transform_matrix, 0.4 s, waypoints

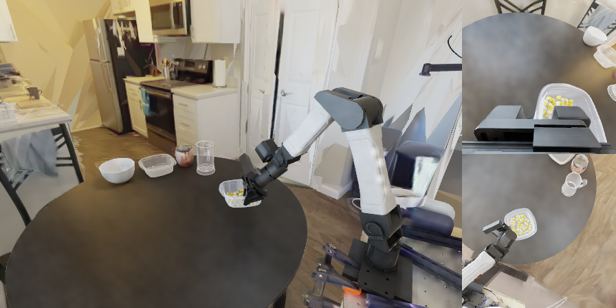R 423 -72 102, 62 40 -67, 69 -69 22, 14. Camera 52 578 625, 51 -76 -41, -83 -56 0
matrix: 0.375 0.688 0.621 0.423 0.603 -0.690 0.401 -0.072 0.704 0.224 -0.674 0.102; gripper: 0.014

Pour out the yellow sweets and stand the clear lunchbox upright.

matrix: 0.586 0.509 0.631 0.426 0.394 -0.859 0.327 -0.009 0.708 0.057 -0.704 0.118; gripper: 0.000
